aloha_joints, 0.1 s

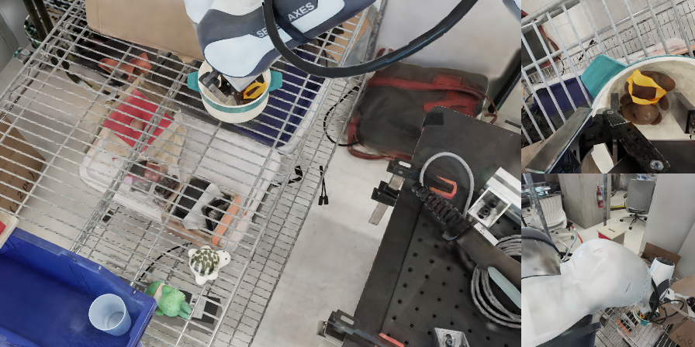R joints -24 58 15 -81 -26 128 24, 657 -168 25, -15 -10 -98, 35 93 -14, 54. Camera 371 351 848, 20 -41 -89, -90 -45 0
[-0.417, 1.016, 0.255, -1.421, -0.462, 2.233, 0.418, 0.61]

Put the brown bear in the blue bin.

[-0.439, 1.011, 0.270, -1.451, -0.447, 2.269, 0.412, 0.62]
